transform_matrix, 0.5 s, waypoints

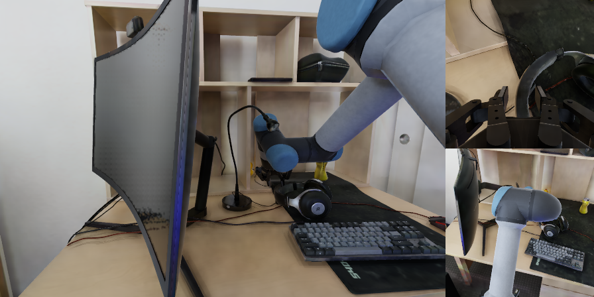R 783 60 92, 41 -33 -85, -42 -90 14, 37. Camera 22 393 375, 97 -16 -18, -16 -99 -1
matrix: 0.806 -0.422 0.414 0.783 -0.298 -0.895 -0.332 0.060 0.511 0.144 -0.848 0.092; gripper: 0.037

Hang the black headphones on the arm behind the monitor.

matrix: 0.803 -0.439 0.404 0.772 -0.325 -0.890 -0.320 0.062 0.500 0.126 -0.857 0.046
